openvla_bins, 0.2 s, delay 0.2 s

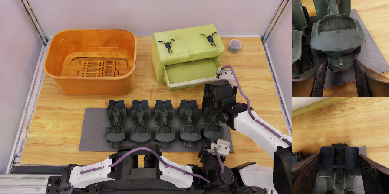R 286 14 1001, 13 -33 93, 99 12 -10, 63. L 261 186 966, 27 -74 61, 96 24 -14, 43. Camera 969, -1 -51 -86

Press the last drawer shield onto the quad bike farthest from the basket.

128 128 128 128 128 128 145 128 127 129 128 128 128 87
